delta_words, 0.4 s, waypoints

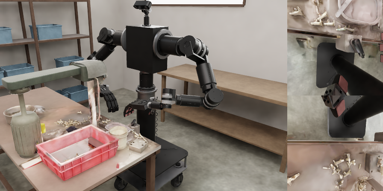R -321 838 2069, 80 58 18, -10 41 -91, 117, tips -37 84 167, 69 210 227, 66 239 203, 64 257 170. L 10 812 1776, 25 40 88, 86 -51 -2, 117, tips -33 -92 163, 54 -218 212, 49 -244 186, 48 -262 154. Base. Camera 924, 0 34 94, 100 0 0

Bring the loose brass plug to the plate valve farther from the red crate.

R left 114 down 15 near 71 tipnear 4 tipleft 13t500500500i500500500m500500500r500500500 L left 90 down 41 away 17 tipaway 10 cw 12t500500500i500500500m500500500 B500500500
